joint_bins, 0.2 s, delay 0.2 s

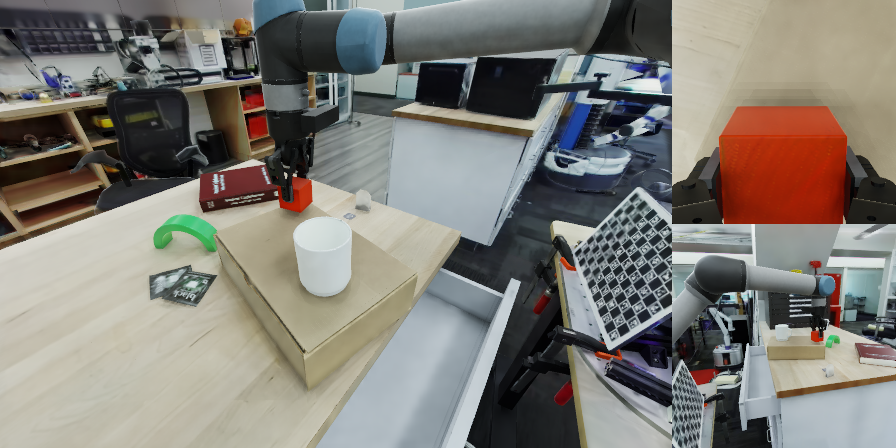R joints -174 -45 51 -96 -90 -178, 774 212 140, 1 0 -100, -7 100 0, 47. Camera 457 615 390, 40 -73 -56, -88 -48 -2

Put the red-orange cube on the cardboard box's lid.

128 128 129 127 128 128 22
